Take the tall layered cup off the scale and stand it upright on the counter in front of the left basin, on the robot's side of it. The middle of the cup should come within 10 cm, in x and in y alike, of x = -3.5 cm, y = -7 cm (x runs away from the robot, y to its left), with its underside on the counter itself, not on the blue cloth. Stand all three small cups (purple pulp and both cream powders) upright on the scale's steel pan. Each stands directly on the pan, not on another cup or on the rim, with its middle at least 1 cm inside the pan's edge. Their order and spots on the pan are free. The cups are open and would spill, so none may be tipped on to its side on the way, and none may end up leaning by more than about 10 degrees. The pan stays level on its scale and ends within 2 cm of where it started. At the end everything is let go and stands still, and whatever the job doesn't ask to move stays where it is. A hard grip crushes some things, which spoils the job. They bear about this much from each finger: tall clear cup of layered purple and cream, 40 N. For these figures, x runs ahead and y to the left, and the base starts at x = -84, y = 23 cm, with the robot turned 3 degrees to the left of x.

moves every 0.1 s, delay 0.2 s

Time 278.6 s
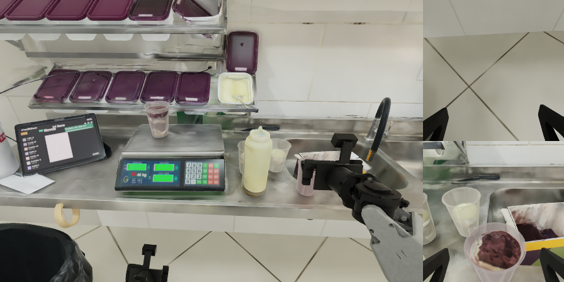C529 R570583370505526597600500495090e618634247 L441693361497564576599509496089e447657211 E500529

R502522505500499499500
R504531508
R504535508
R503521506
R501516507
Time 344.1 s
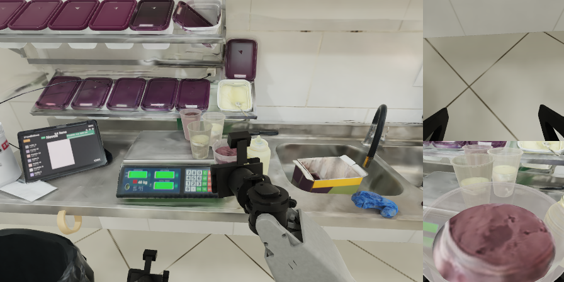C529 R512581361480527594598499521070e583644265 L446702363497564576599509495089e450659213 E500529

R539499494501505501500
R529499497501504500500
R527500498501504500500
R529501498501504501500
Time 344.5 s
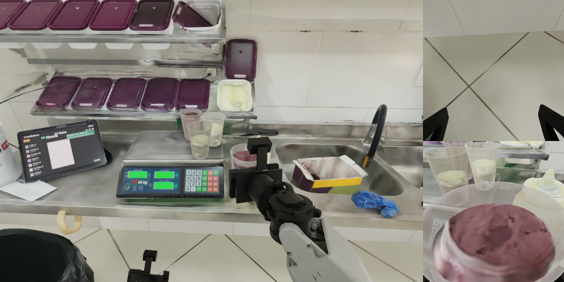C529 R525583359486528595599498515070e590646259 L446703363497564576599509495089e450659213 E500529

R538501497501505501500
R530500499501505500500e512503487
R526501500501504500500e510503487
R527502501502504501500
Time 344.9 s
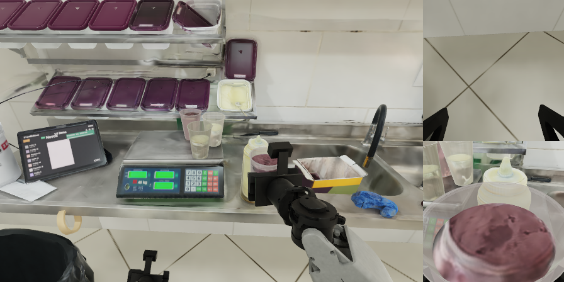C529 R535585359490528596599499511070e596646254 L446703363497564576599509495089e450659213 E500529

R536504502502506501500
R530501502501506500500
R527500503501504500500
R527502505502503501500
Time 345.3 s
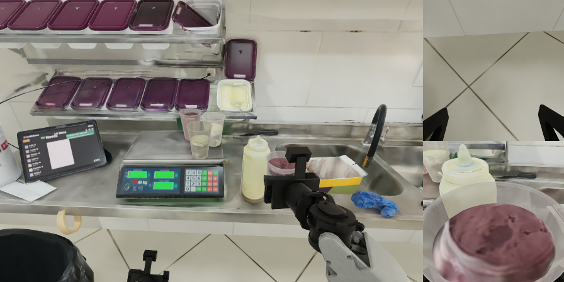C529 R546589359496528596600499505070e602646248 L446703363497564576599509495089e450659213 E500529

R537505507502506500500
R530503505501506499500e512498491
R525503506501504500500
R526504508501504501500
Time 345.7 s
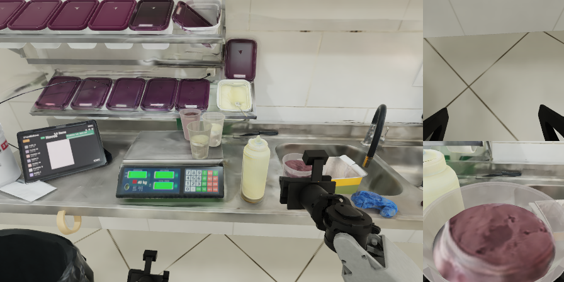C529 R557592361501527596600498500070e609645244 L446703363497564576599509495089e450659213 E500529

R536507511501506500500
R528502508502506500500
R524502508502504500500
R526504510502504501500
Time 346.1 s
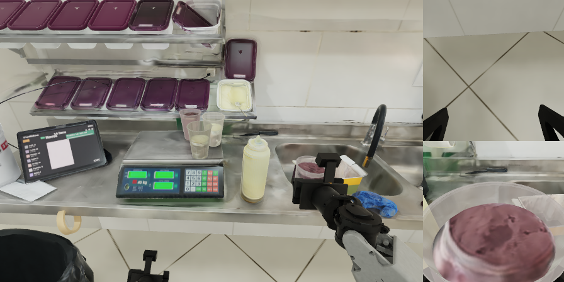C529 R568596364506528596600499494070e613645240 L446703363497564576599509495089e450659213 E500529

R536507513502506500500
R529502509502506499500
R523503509501504500500e504499496
R524505510502504501500
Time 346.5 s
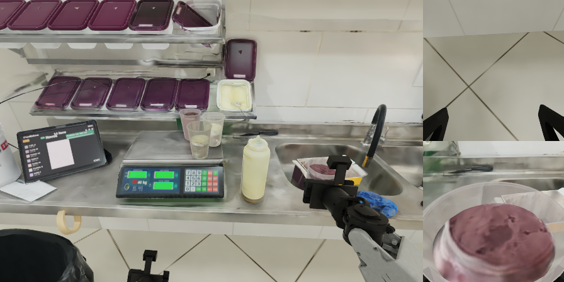C529 R578600368512528595599499488070e617643237 L446703363497564576599509495089e450659213 E500529

R531508512502506500500
R524505508502505499500
R517502507502503500500
R515500506502502500500
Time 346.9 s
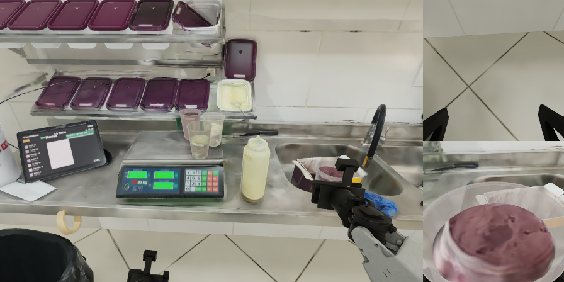C529 R587605372516528595599499483070e619643235 L446703363497564576599509495089e450659213 E500529

R515501505502503500500
R514500504502503500500e498501498
R509497503502502500500
R506497502
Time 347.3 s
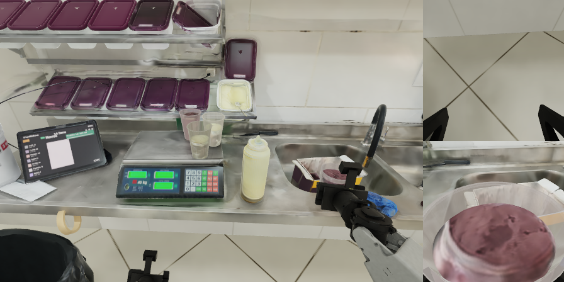C529 R592609374519528594598499481070e621642234 L446703363497564576599509495089e450659213 E500529

R503498502
R503499502
R504499501
R503499501
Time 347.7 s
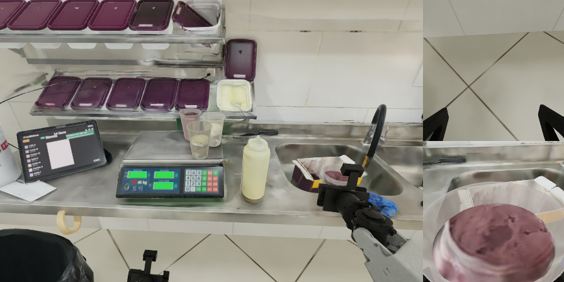C529 R594611374520528594598499480070e620642233 L446703363497564576599509495089e450659213 E500529

R503499501e495503498
R503498501e495503499
R503497500
R500498500
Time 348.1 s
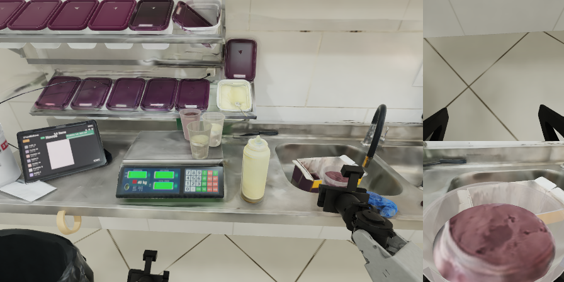C529 R595611375519527594598499480070e620643232 L446703363497564576599509495089e450659213 E500529

R500498500
R500498500
R500498500
R500498500
R501498500
R500498500
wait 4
R500498500501501500521
R500498500501501500521
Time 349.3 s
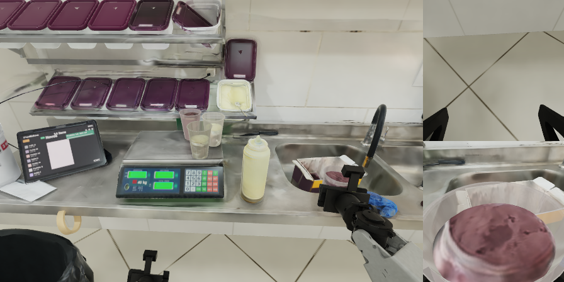C529 R595611375520527594598499480070e619643232 L446703363497564576599509495089e450659213 E500529

R499500500500500500514
hold
hold
hold
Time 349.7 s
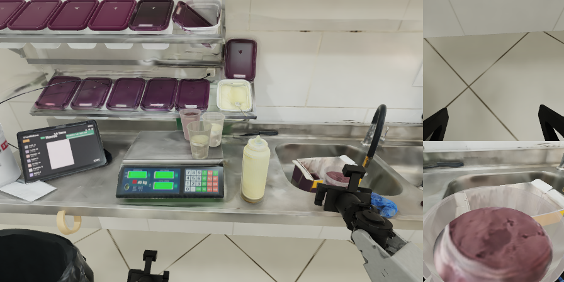C529 R595611375521525594598499478089e619644231 L446703363497564576599509495089e450659213 E500529

hold
R498499489
R496499478
R493499467
R493501463
R494499468e493507472
R494497472e490507477
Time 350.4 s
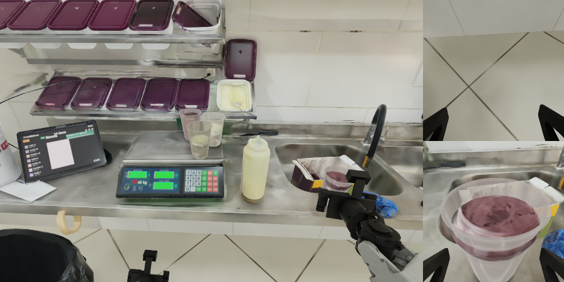C529 R593609367521525595598499478089e619645226 L446703363497564576599509495089e450659213 E500529

R494495476
R494494479
R497495484
R498496487
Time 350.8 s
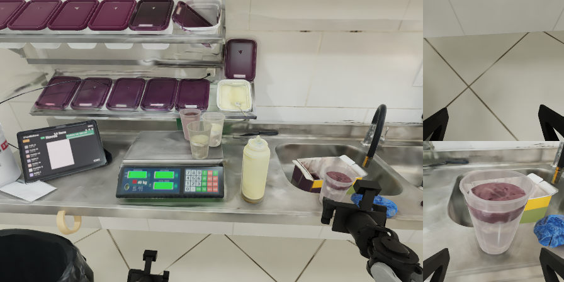C529 R591608356520525595598499479089e617647218 L446703363497564576599509495089e450659213 E500529

R498498492
R498494489e491504493
R497491485e489505491
R496493488
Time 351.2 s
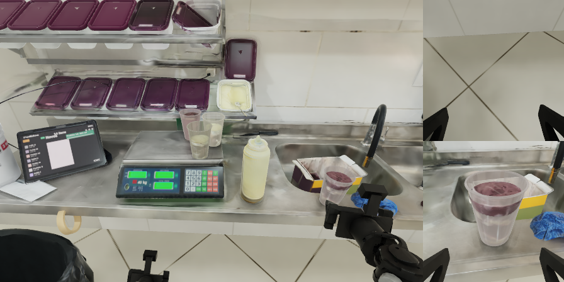C529 R590606352521525595598498479089e616647214 L446703363497564576599509495089e450659213 E500529

R498498495
hold
hold
hold
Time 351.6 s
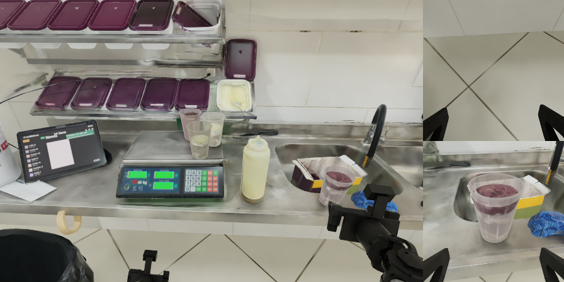C529 R589604348520525595598499479089e614648213 L446703363497564576599509495089e450659213 E500529

hold
hold
hold
hold
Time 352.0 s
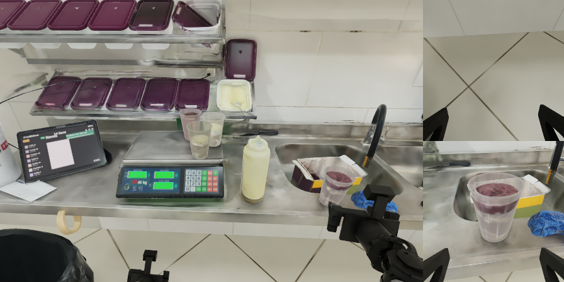C529 R589604348520525595598499479089e614648212 L446703363497564576599509495089e450659213 E500529

hold
hold
hold
hold
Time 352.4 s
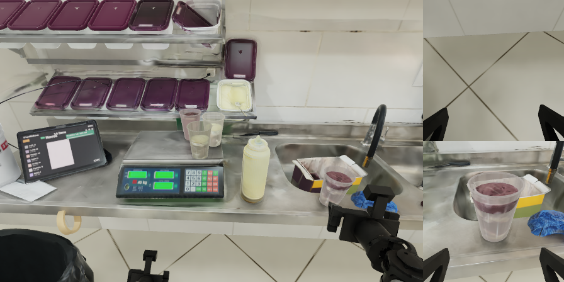C529 R589604348521525595598499479089e614648212 L446703363497564576599509495089e450659213 E500529

hold
hold
hold
hold
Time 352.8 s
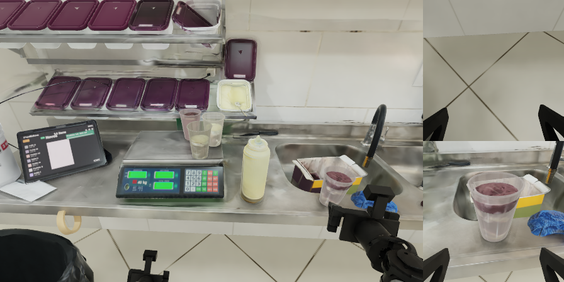C529 R589604348521525595598499479089e614648212 L446703363497564576599509495089e450659213 E500529

done
